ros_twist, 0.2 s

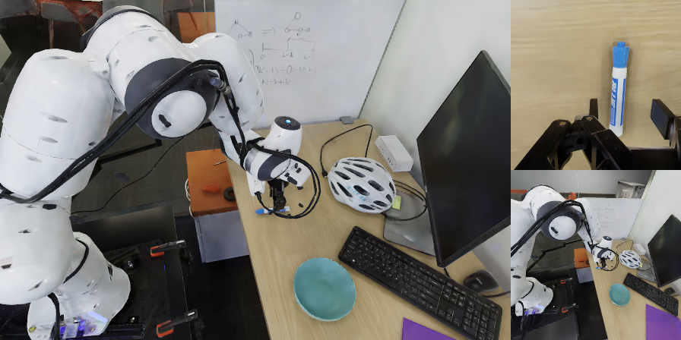R 534 170 59, 0 0 -100, 15 99 0, 57. Camera 249 -344 839, 25 63 -73, 95 -31 6

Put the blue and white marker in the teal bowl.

twist: {linear: {x: -0.003, y: -0.002, z: -0.074}, angular: {x: 0.00, y: 0.00, z: 0.00}}
gripper: {position: 0.058}
